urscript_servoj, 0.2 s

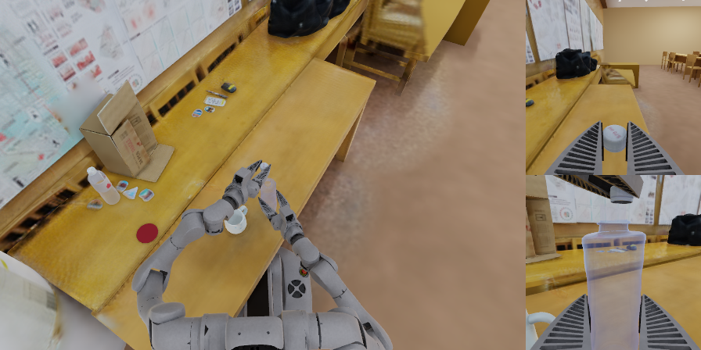R joints -97 -34 -13 -142 34 -38 -15, 564 -58 132, 90 39 -21, 41 -91 3, 71. L joints 52 33 26 -134 -78 56 41, 618 -42 281, 82 -52 -25, -54 -84 -1, 33. Camera -131 -22 1304, 57 -1 -82, -3 -100 -1
servoj([-1.6904, -0.5942, -0.2322, -2.4828, 0.5961, -0.6592, -0.2694]) # right
rq_move(104) # right
servoj([0.8995, 0.5829, 0.4477, -2.3408, -1.3564, 0.9813, 0.7126]) # left
rq_move(185) # left

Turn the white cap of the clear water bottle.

servoj([-1.7173, -0.5777, -0.2578, -2.4487, 0.5717, -0.6125, -0.2834]) # right
rq_move(154) # right
servoj([0.9799, 0.5684, 0.4517, -2.4576, -1.3969, 0.9953, 0.8255]) # left
rq_move(225) # left
